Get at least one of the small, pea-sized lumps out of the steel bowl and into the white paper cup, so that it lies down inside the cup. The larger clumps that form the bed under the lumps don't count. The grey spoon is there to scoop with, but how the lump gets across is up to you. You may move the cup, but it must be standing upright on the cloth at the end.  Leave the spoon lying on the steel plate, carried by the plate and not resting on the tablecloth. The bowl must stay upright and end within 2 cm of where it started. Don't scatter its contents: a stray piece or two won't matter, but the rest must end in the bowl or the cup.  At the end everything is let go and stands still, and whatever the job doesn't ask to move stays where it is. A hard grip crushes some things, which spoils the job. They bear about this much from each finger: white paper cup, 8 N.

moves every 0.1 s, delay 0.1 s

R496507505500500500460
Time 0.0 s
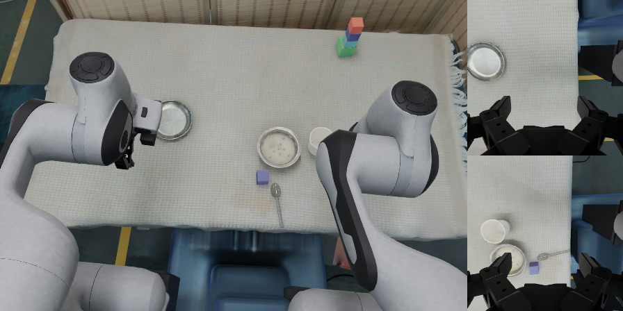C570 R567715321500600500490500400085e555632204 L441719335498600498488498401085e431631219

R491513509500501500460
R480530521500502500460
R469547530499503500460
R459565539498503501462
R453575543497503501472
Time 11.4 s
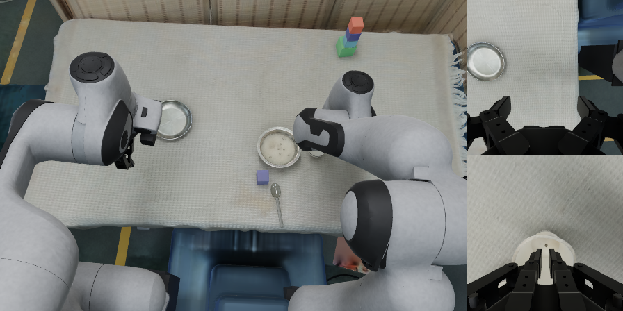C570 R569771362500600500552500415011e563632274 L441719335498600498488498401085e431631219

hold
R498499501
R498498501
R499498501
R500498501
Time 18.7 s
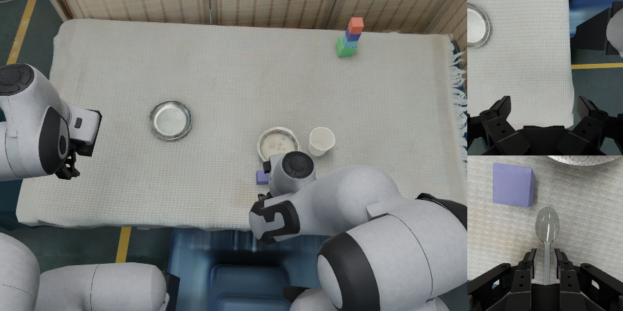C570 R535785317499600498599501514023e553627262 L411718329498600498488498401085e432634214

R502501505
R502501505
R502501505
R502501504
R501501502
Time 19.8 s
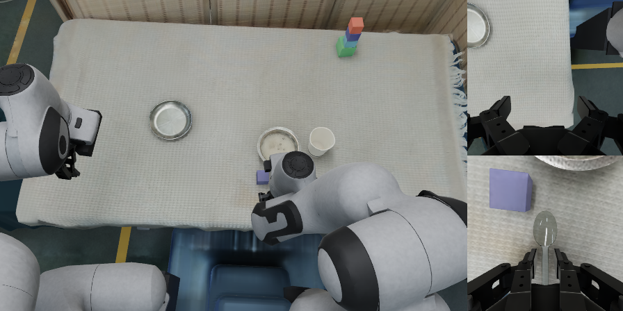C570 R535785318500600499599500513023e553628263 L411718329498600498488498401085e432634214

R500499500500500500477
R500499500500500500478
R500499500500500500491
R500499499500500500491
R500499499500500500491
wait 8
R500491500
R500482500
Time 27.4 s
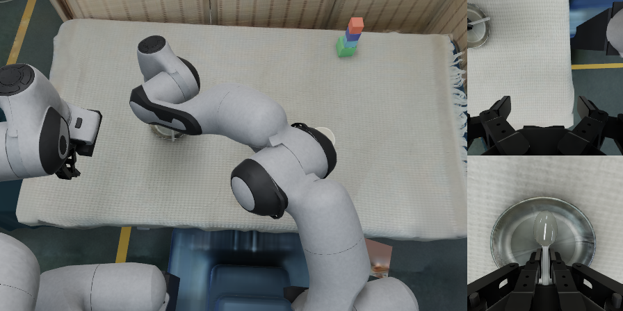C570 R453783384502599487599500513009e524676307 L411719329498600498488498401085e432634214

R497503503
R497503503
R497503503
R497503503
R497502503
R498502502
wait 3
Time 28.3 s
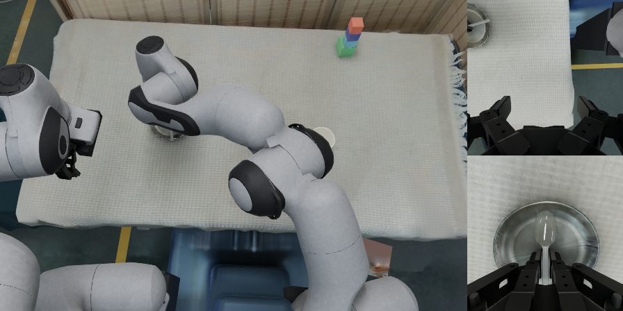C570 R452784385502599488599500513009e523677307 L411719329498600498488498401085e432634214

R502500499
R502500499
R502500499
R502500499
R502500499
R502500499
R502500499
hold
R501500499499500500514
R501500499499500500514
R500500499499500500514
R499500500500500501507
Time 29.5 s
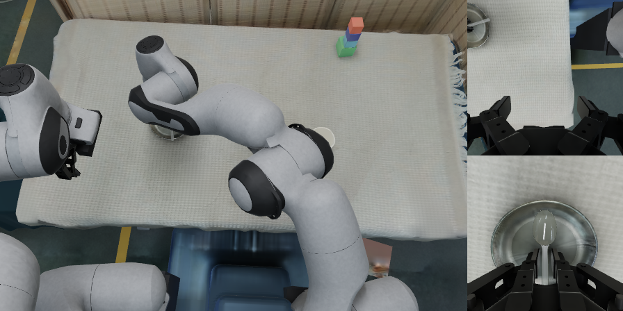C570 R452784385503599487599499513020e523677307 L411719329498600498488498401085e432634214

R498499501
R498498501
R497498501
R498498501
R498498501
R498498500
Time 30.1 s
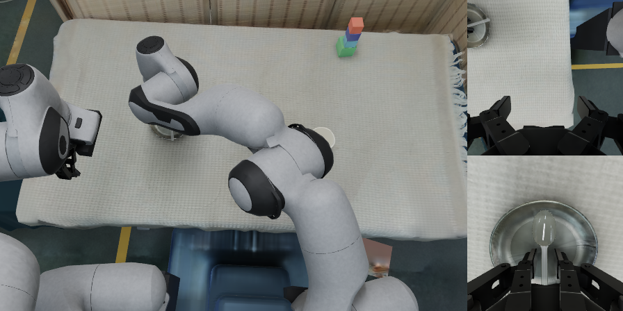C570 R452784385503599488599499513024e523678307 L411719329498600498488498401085e432634213

hold
R499489500
R500479501
R500461501499500500521
R502445500499500500521
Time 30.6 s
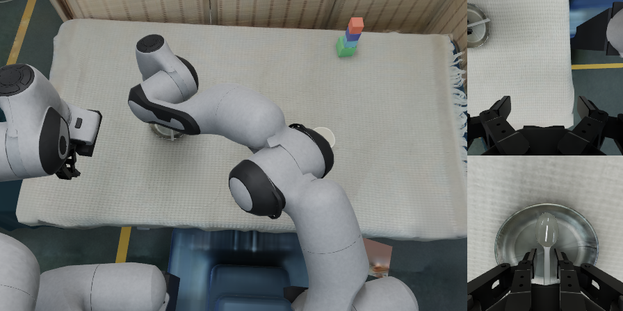C570 R451782386501599489599500513024e523677307 L411719329498600498488498401085e432634213

R503439498499500499520
R503440496498500499508
R503455493
R502469492
R501486492
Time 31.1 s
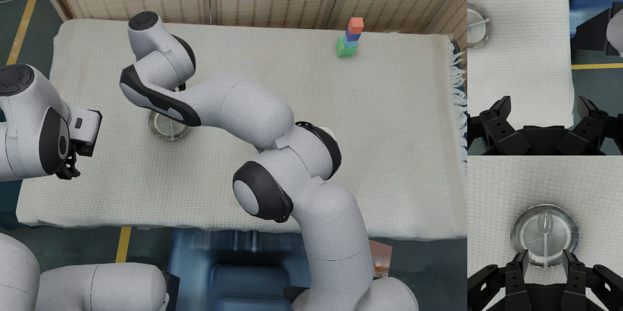C570 R452763388502599490599499513044e525670305 L411719329498600498488498401085e432634213

R501496493
R501500493497500500500
R501500493
R501500493
R501500493
R501500495
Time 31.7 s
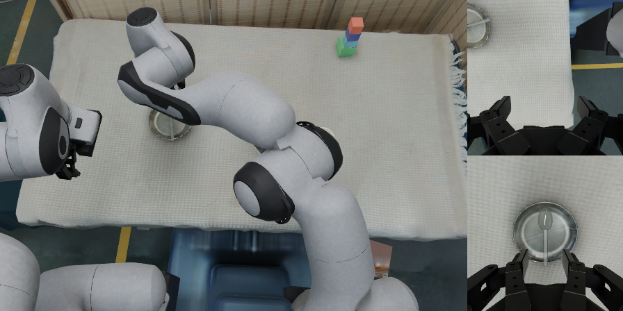C570 R452760387502599489599499513044e525669304 L411719329498600498488498401085e432634213

R501500497
R501499498
hold
hold
hold
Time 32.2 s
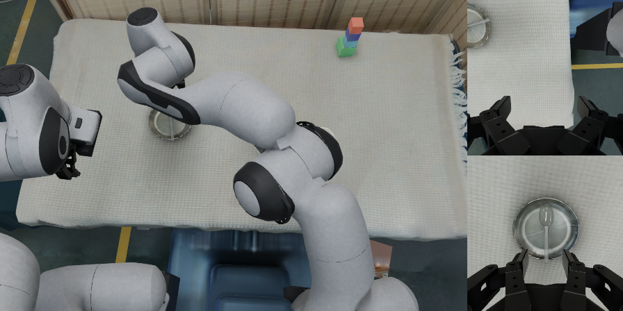C570 R452761386502599487599500513044e525668304 L411719329498600498488498401085e432634213

hold
hold
hold
hold
hold
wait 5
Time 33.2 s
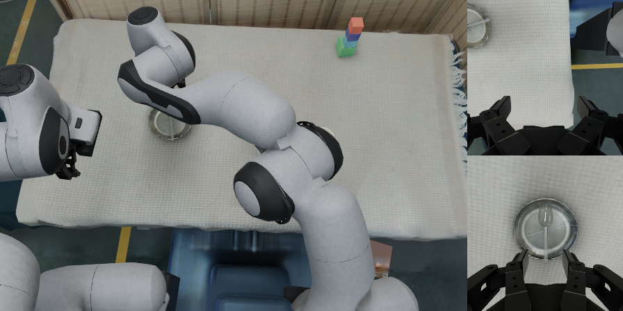C570 R452760386502599487599500513044e525668304 L411719329498600498488498401085e432634213

hold
hold
hold
hold
hold
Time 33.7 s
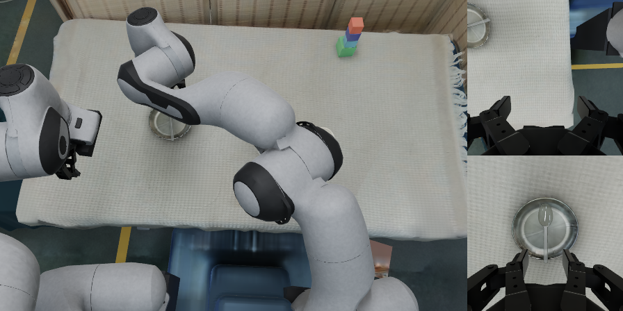C570 R452760386502599487599499513044e525668304 L411719329498600498488498401085e432634213

done
